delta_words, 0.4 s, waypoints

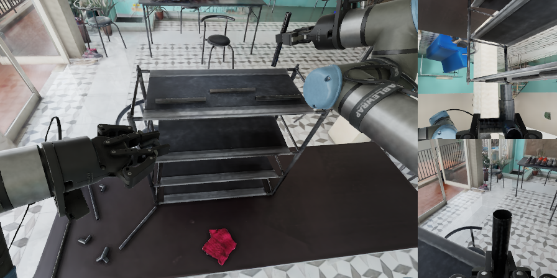R 222 238 603, -52 43 74, 82 0 58, 14. L -79 311 257, 75 32 58, -61 0 79, 36. Camera 945, 4 75 66, 100 -6 0

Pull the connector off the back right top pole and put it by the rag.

R tipaway 0 close 14 L right 19 down 135 away 59 tipnear 6 cw 9 tipleft 23 close 36
